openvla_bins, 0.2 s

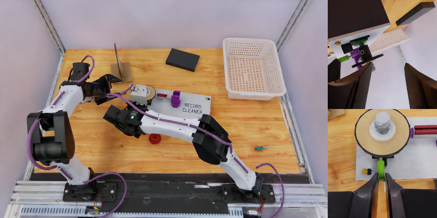R -90 -5 979, 16 -54 82, 98 16 -9, 10. L -183 -91 994, 53 -5 84, -26 -96 10, 51. Camera 974, 0 -50 -87

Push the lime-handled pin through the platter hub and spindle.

128 128 128 128 129 128 0 128 128 128 128 128 128 156
